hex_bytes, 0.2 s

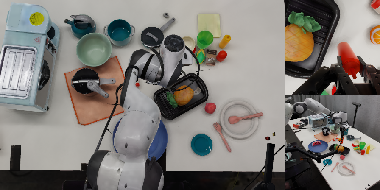R 102 1271 380, 0 100 0, -76 -1 66, 34. Camera 1384, 0 98 21, 100 0 0

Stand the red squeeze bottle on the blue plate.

8B97AC794800800800FEA
